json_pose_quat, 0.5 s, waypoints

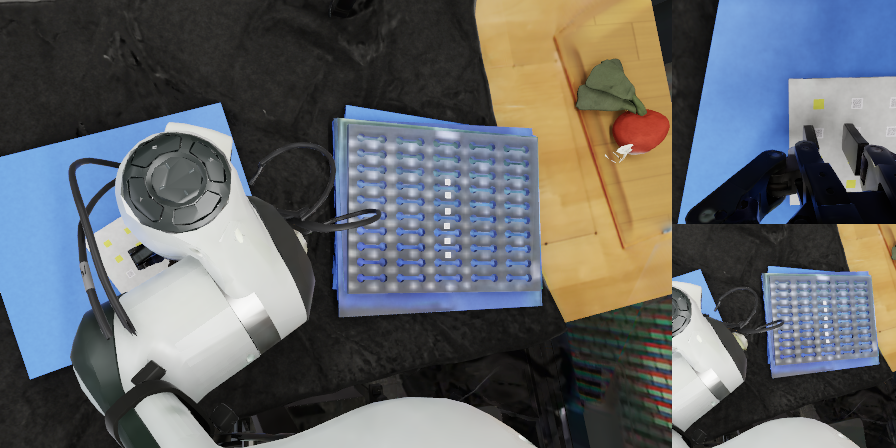R 485 258 41, -2 2 -100, -64 77 3, 21. Camera 448 238 720, 10 -25 -96, 5 -96 26
{"arm": {"position": [0.485, 0.258, 0.041], "rotation": [0.008, 0.342, -0.939, -0.012], "gripper": 0.021}}

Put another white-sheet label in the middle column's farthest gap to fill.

{"arm": {"position": [0.492, 0.256, 0.040], "rotation": [0.002, 0.338, -0.941, 0.000]}}
